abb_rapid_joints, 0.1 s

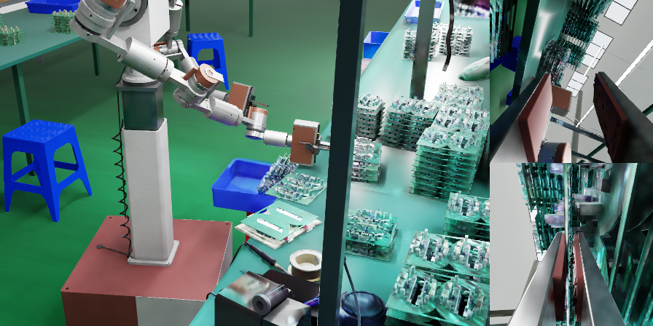R joints 142 -115 -165 -9 -58 51 -145, 708 -107 82, 99 -15 -6, -6 2 -100, 4. L joints -75 -64 143 -92 124 37 110, 429 202 104, 89 -45 -5, 23 35 91, 28. Torso joints 136. Base. Camera 591 -2071 918, -9 90 -42, 99 10 0
T_ROB_R: MoveAbsJ [142.2,-114.8,-165.3,-8.7,-57.7,51.4,-144.8], vmax, fine, tool0;
T_ROB_R: g_MoveTo 3.5;
T_ROB_L: MoveAbsJ [-74.6,-64.0,142.7,-92.1,124.2,36.8,110.1], vmax, fine, tool0;
T_ROB_L: g_MoveTo 27.7;
Set_torso [135.9];
Set_base [0.0,0.0,0.0];

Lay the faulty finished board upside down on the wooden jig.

T_ROB_R: MoveAbsJ [141.4,-114.8,-158.7,-8.0,-65.4,50.5,-143.9], vmax, fine, tool0;
T_ROB_R: g_MoveTo 0.0;
T_ROB_L: MoveAbsJ [-74.4,-63.9,142.5,-92.9,123.8,36.4,110.8], vmax, fine, tool0;
T_ROB_L: g_MoveTo 28.0;
